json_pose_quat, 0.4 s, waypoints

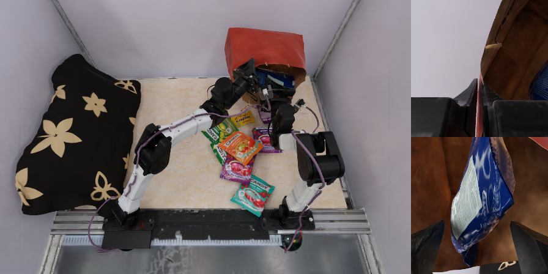R 486 -250 220, 100 -3 4, 5 6 -100, 90. L 490 -177 352, 67 -70 25, -3 -35 -94, 4. Camera -163 -24 957, 50 3 -87, 0 -100 -3
{"right": {"position": [0.486, -0.250, 0.220], "rotation": [0.518, -0.467, 0.510, -0.504], "gripper": 0.090}, "left": {"position": [0.490, -0.177, 0.352], "rotation": [0.193, -0.301, 0.535, -0.765], "gripper": 0.004}}

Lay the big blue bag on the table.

{"right": {"position": [0.513, -0.251, 0.243], "rotation": [0.535, -0.452, 0.508, -0.502], "gripper": 0.085}, "left": {"position": [0.490, -0.178, 0.350], "rotation": [0.198, -0.303, 0.535, -0.763], "gripper": 0.000}}
